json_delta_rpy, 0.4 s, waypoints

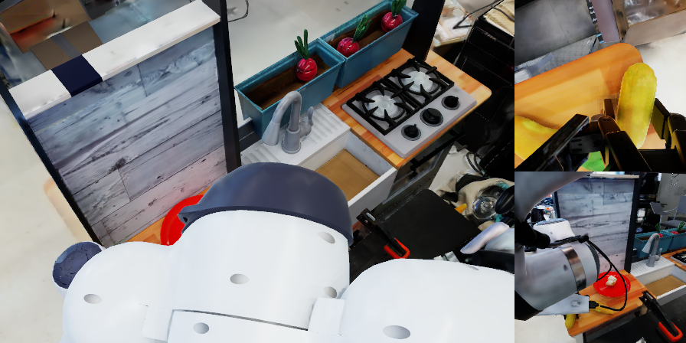R 499 308 126, 4 -3 -100, 33 94 -2, 40. Camera 154 282 1038, 45 -34 -83, -61 -80 0

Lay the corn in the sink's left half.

{"arm": {"position": {"x": -0.4, "y": 3.0, "z": -1.4}, "rotation": {"roll": 0.9, "pitch": 0.4, "yaw": -1.8}, "grip": 0.00}}
